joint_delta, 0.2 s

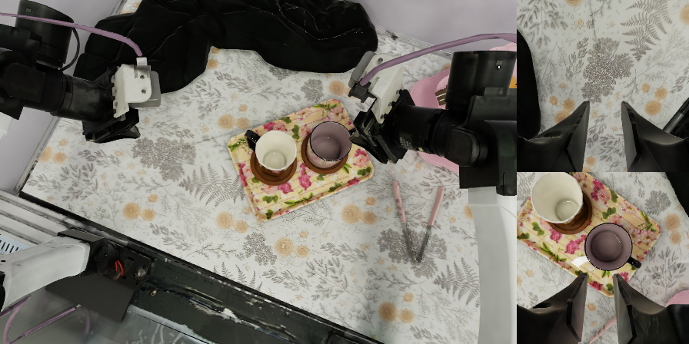R joints 19 108 114 -67 -36 -50, 378 -87 251, 18 69 -71, 98 -21 4, 26. L joints 6 79 82 -78 33 62, 262 273 224, 28 -49 -82, -86 -51 1, 30. Camera 153 2 765, 19 8 -98, 36 -93 0

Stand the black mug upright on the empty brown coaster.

R497514508479496505501 L500500500500500500501
